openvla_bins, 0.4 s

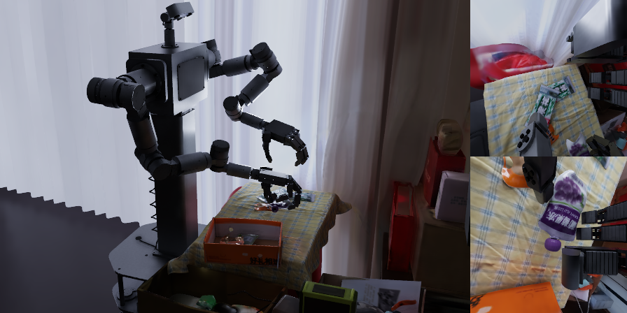R 175 179 1944, 3 93 38, -82 -19 54, 61, tips -58 -56 143, -78 -132 143, -47 -136 136, -6 -90 64. L 203 9 2102, -10 93 36, 99 13 -7, 97, tips -59 61 142, -81 169 130, -59 195 128, -11 105 32. Camera 897, 0 -94 -34

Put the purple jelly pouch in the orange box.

126 126 123 128 128 128 97 128 128 128 128 128 128 128 128 128 128 128 128 128 128 128 128 128 128 195 128 128 128 128 128 128 128 128 128 128 128 128
